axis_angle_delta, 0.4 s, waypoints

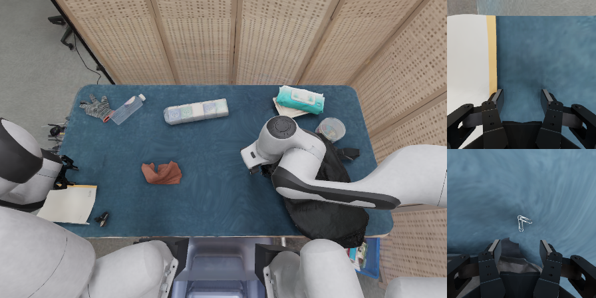R 376 -127 81, 0 -1 -100, 88 47 0, 52. L 288 647 21, 6 1 -100, 100 6 6, 50. Camera 134 2 851, 36 2 -93, 8 -100 0

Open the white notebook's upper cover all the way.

right position: 0.0 0.0 0.0; gripper: 5.2
left position: -3.5 -0.5 0.1; rotation: -0.96 0.26 0.04 0.2; gripper: 5.0
